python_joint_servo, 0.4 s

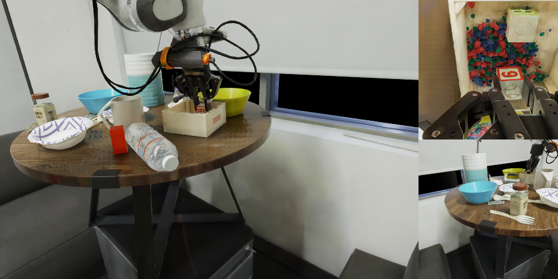R joints -17 16 4 -106 4 131 -27, 652 -149 56, 21 4 -98, -19 98 0, 29. Camera 93 -595 238, 74 56 -37, 59 -81 -5
arm.servo_j([-0.304, 0.284, 0.063, -1.846, 0.067, 2.291, -0.465])
arm.gripper.move(0.029)

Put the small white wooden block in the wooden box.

arm.servo_j([-0.306, 0.291, 0.064, -1.883, 0.069, 2.335, -0.476])
arm.gripper.move(0.000)
